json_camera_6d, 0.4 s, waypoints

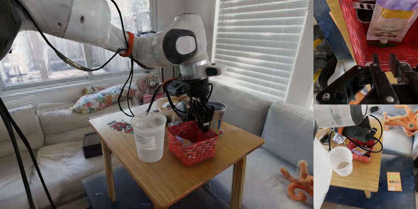R 155 75 632, 20 94 26, -25 -21 94, 23. Camera 419, -3 -92 -38
{"arm": {"position": [0.155, 0.075, 0.632], "rotation": [-0.947, 0.254, -0.199, -0.254, -0.208, 0.944], "gripper": 0.023}}

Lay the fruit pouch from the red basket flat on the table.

{"arm": {"position": [0.162, 0.148, 0.663], "rotation": [-0.947, 0.252, -0.199, -0.253, -0.207, 0.945], "gripper": 0.024}}
